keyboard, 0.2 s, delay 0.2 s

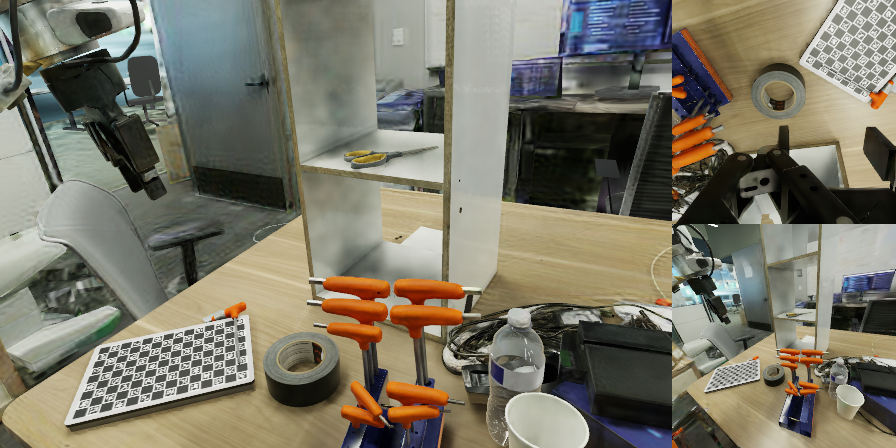R -254 169 523, 19 97 11, -68 5 73, 60. Camera 553, -4 41 91, 100 9 0

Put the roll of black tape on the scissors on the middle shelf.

> d12 f27 s2 i2 e2 l5
